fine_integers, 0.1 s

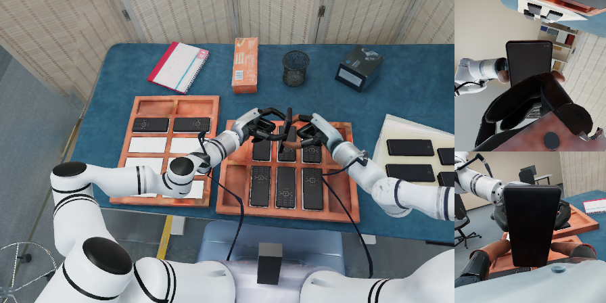R 401 -38 171, 0 99 -13, 97 -3 -26, 55, tips -6 85 130, -14 134 147, -18 83 83, -33 84 73, -48 86 62. L 410 -29 201, -2 -100 5, 97 -3 -26, 54, tips 11 86 127, 27 131 147, 33 80 94, 46 78 77, 62 74 66. Camera 3 2 889, 43 15 -89, 9 -99 -12
40113,-3791,17066,-14238,-10942,-9644,5457,-600,8487,13050,-1366,13412,14672,-1826,8306,8327,-3342,8442,7262,-4765,8579,6207,41039,-2851,20079,10573,13505,-14430,5393,1101,8630,12741,2679,13135,14692,3258,7959,9358,4560,7841,7731,6195,7435,6638

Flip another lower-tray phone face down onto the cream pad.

40126,-3805,17065,-14232,-10951,-9635,3219,-600,8482,13054,-1367,13412,14672,-1826,8306,8327,-3342,8442,7261,-4764,8580,6205,41030,-2841,20082,10597,13521,-14426,3584,1102,8616,12756,2679,13125,14691,3258,7959,9358,4560,7841,7731,6195,7435,6638
